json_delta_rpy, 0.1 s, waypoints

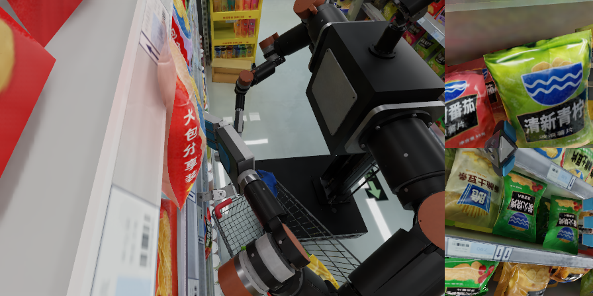R 456 -186 -380, 99 -10 -9, -13 -93 -33, 139, tips -101 -35 149, -162 -197 129, -134 -218 126, -104 -235 124. L 551 270 91, 97 21 -6, 22 -93 30, 127, tips -103 40 146, -148 191 135, -118 208 134, -85 217 135. Camera 484 542 583, -5 -56 -83, -100 9 0

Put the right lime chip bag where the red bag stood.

{"right": {"position": {"x": -0.1, "y": 0.2, "z": -0.2}, "rotation": {"roll": 0.0, "pitch": 0.0, "yaw": -0.1}, "grip": 0.99, "thumb": {"thumb_x": 0.1, "thumb_y": -1.0, "thumb_z": -0.2}, "index": {"index_x": 0.9, "index_y": 1.1, "index_z": 0.8}, "middle": {"middle_x": 0.9, "middle_y": 1.2, "middle_z": 0.8}, "ring": {"ring_x": 1.1, "ring_y": 1.6, "ring_z": 1.1}}, "left": {"position": {"x": -2.3, "y": 1.6, "z": -0.3}, "rotation": {"roll": 0.3, "pitch": 0.1, "yaw": -0.5}, "grip": 0.92, "thumb": {"thumb_x": -0.1, "thumb_y": -0.6, "thumb_z": 0.1}, "index": {"index_x": -1.5, "index_y": 2.2, "index_z": -1.1}, "middle": {"middle_x": -1.5, "middle_y": 2.4, "middle_z": -1.1}, "ring": {"ring_x": -1.5, "ring_y": 2.6, "ring_z": -0.9}}}
